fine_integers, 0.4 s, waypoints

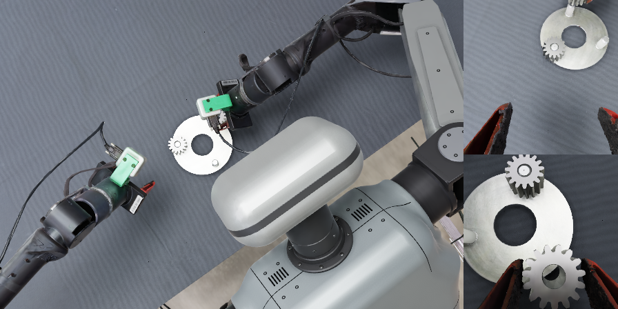R 353 -48 60, 18 53 -83, 94 -34 -1, 42. L 339 168 151, 17 -54 -82, -96 -29 0, 69. Camera 108 102 1301, 13 -10 -99, -60 -80 0
35295,-4806,5997,-22286,-15535,-6684,4203,33942,16791,15101,21714,-16131,6781,6949

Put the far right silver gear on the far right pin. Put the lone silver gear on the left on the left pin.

35480,-4076,5802,-22294,-15550,-6669,0,33946,16795,15098,21719,-16124,6771,7030
